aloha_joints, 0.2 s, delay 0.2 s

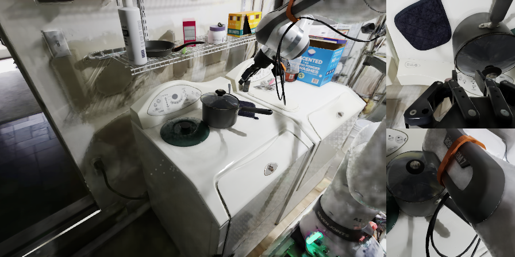R joints 14 -7 -37 -132 31 148 -59, 570 -192 213, 52 16 -84, -24 97 3, 39. Camera 2 512 570, 66 -47 -59, -59 -81 -1
[0.253, -0.129, -0.647, -2.295, 0.539, 2.590, -1.033, 0.45]

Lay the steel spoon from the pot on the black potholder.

[0.277, -0.041, -0.673, -2.211, 0.682, 2.574, -1.192, 0.45]
